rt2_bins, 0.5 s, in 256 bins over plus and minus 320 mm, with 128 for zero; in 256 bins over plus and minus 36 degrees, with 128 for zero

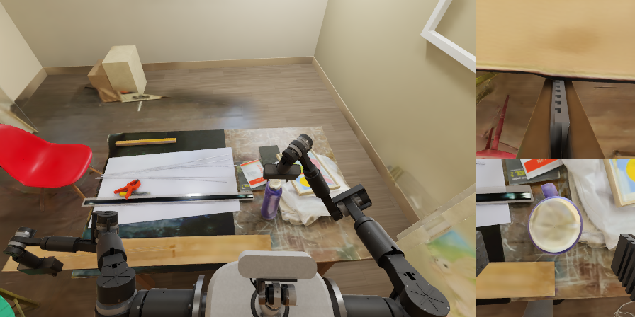R 536 -93 359, 34 0 -94, 0 -100 0, 79. L 202 953 7, -1 0 -100, 10 -99 0, 0. Camera -104 77 1237, 65 1 -76, 3 -100 1

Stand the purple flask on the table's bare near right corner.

0 130 128 119 128 128 128 0 128 128 128 128 128 128 255
